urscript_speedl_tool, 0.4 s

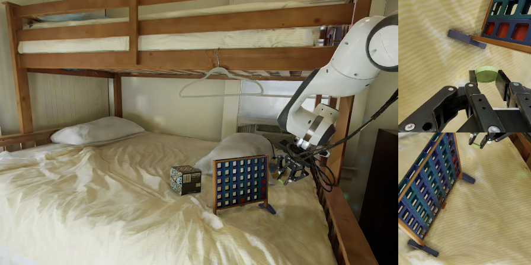R 374 369 880, -27 93 25, -63 -37 68, 30. Camera 609, 1 20 98, 100 -4 0

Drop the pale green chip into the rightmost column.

speedl(in_tool([0.036, 0.034, -0.057, -0.15, 0.02, 0.72]), a=5)
rq_move(254)
